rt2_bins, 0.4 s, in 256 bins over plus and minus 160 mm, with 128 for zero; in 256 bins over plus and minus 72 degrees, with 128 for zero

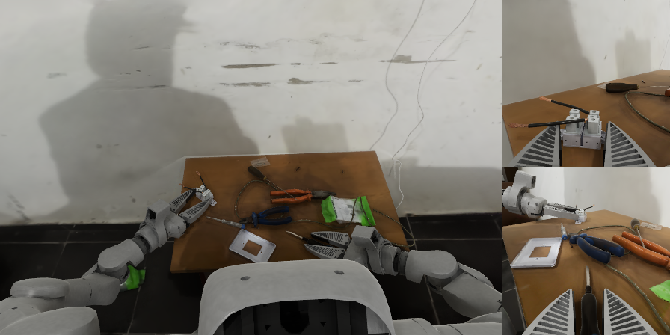R 444 -154 17, 52 74 -42, 82 -57 0, 35. L 627 180 23, 77 -60 -21, -61 -79 -1, 56. Camera -58 24 917, 67 -1 -75, -5 -100 -3

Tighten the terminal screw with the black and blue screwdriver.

0 123 123 147 128 128 128 178 123 132 124 130 131 128 132
